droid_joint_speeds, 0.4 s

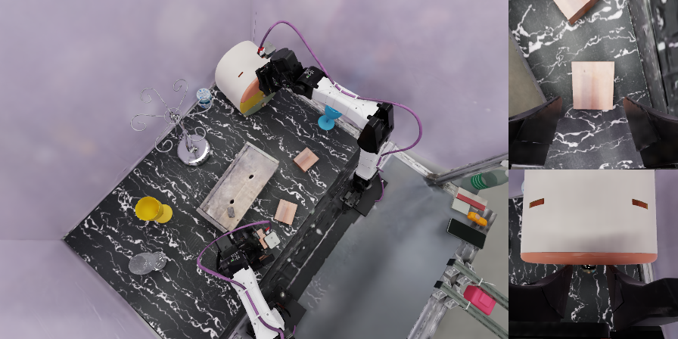R joints -2 110 102 -31 5 5, 530 -337 218, 77 -13 -62, -17 -99 0, 50. L joints -20 81 48 -53 39 87, 193 152 70, -16 -61 -78, -95 31 -4, 91. Camera 207 161 1056, 16 -23 -96, -79 -62 1

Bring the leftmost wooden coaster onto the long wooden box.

[0.00, 0.00, 0.00, 0.00, 0.00, 0.00, 0.45, 0.00, 0.00, 0.00, 0.00, -0.01, -0.01, 0.00]
